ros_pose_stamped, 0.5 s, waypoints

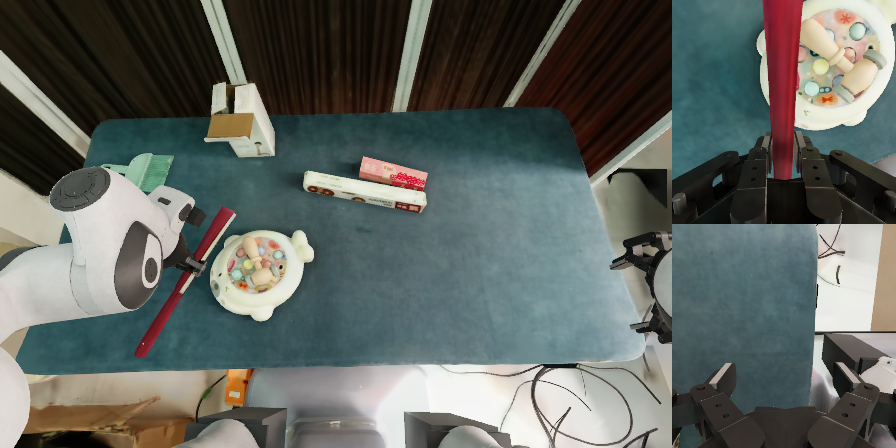R 280 -427 315, 0 0 -100, -100 -5 0, 85. L 356 318 178, 1 -1 -100, -39 -92 0, 19. Camera 150 7 871, 40 3 -92, 2 -100 -2
right_pose: {position: {x: 0.2799, y: -0.4270, z: 0.3146}, orientation: {x: 0.725, y: -0.689, z: 0.003, w: 0.000}}
right_gripper: {position: 0.0849}
left_pose: {position: {x: 0.3558, y: 0.3181, z: 0.1778}, orientation: {x: 0.981, y: -0.196, z: 0.005, w: 0.003}}
left_gripper: {position: 0.0187}

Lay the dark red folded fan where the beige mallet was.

right_pose: {position: {x: 0.2799, y: -0.4268, z: 0.3143}, orientation: {x: 0.725, y: -0.689, z: 0.003, w: 0.000}}
left_pose: {position: {x: 0.3579, y: 0.4683, z: 0.1710}, orientation: {x: 0.997, y: -0.073, z: 0.001, w: 0.001}}
left_gripper: {position: 0.0002}
